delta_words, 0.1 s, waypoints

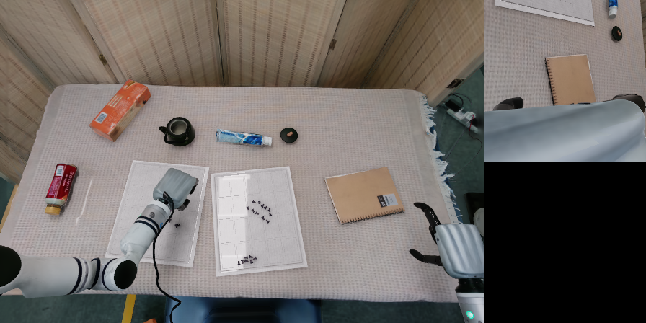R 402 679 132, -43 77 48, 3 -52 86, 103, tips -17 69 145, -20 159 147, -29 79 93, -42 84 75, -56 85 63. L -168 785 250, 27 96 -4, 35 -6 94, 16, tips 6 98 114, 25 117 142, 24 81 82, 39 86 72, 57 83 68. Camera 875, -2 91 42, 100 2 0

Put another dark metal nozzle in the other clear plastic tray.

Rt500500500m500500500 L left 29 down 10 away 6 ccw 1 open 7t500500500i500499500r500500500l500500500
